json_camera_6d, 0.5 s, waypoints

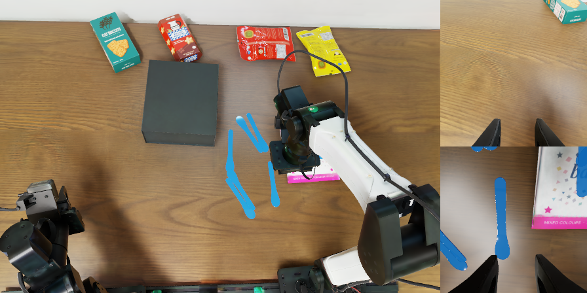R 158 49 883, -5 39 92, 99 -9 9, 28. L -340 98 775, -23 -66 72, 97 -20 13, 25. Camera 924, 7 -34 -94
{"right": {"position": [0.158, 0.049, 0.883], "rotation": [-0.121, -0.917, 0.380, 0.991, -0.092, 0.095], "gripper": 0.028}, "left": {"position": [-0.340, 0.098, 0.775], "rotation": [-0.057, -0.726, -0.685, 0.971, -0.200, 0.131], "gripper": 0.025}}

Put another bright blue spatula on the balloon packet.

{"right": {"position": [0.138, 0.069, 0.890], "rotation": [-0.099, -0.931, 0.351, 0.993, -0.072, 0.091], "gripper": 0.028}, "left": {"position": [-0.340, 0.098, 0.775], "rotation": [-0.058, -0.727, -0.685, 0.971, -0.200, 0.130], "gripper": 0.025}}
